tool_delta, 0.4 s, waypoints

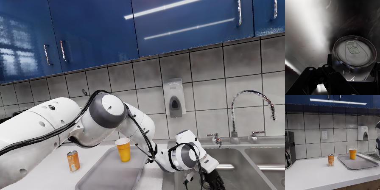R 290 576 558, 40 88 -25, 51 1 86, 58. Camera 469, -2 11 99, 99 14 0

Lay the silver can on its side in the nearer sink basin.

R496503504498501497459
